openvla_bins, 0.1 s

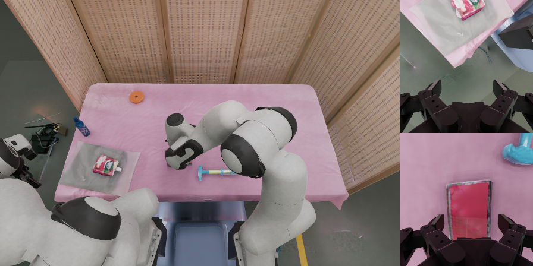R -104 117 1192, -2 51 86, 10 86 -51, 85. L -615 163 869, -2 51 86, 74 59 -34, 85. Camera 1131, 2 -51 -86

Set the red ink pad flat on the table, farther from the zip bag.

128 129 130 128 128 128 254 128 128 128 128 128 128 255
